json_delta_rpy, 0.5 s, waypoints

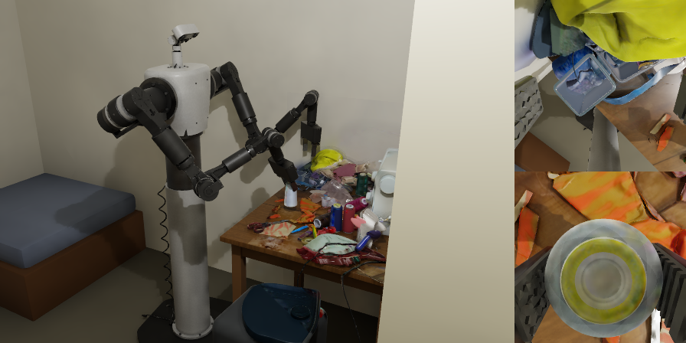R 485 82 123, 26 34 -90, 79 -62 0, 50. L 477 434 179, -3 2 -100, 68 -73 -3, 80. Camera 996 -1736 878, -32 88 -34, 94 35 0

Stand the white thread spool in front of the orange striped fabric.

{"right": {"position": {"x": -0.4, "y": -0.7, "z": -23.7}, "rotation": {"roll": -0.4, "pitch": 0.1, "yaw": 0.0}, "grip": 0.43}}
